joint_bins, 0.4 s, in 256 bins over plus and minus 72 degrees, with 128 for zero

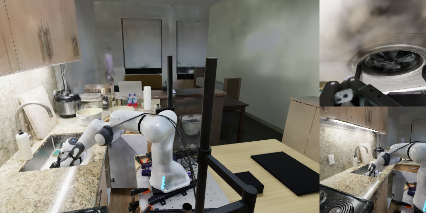R joints -35 91 -1 -50 -2 180 6, 701 -497 -163, 51 -37 -78, 58 81 0, 88. Camera 181 811 673, -20 -94 -29, -98 21 0

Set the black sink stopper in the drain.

127 93 129 87 127 119 126 255
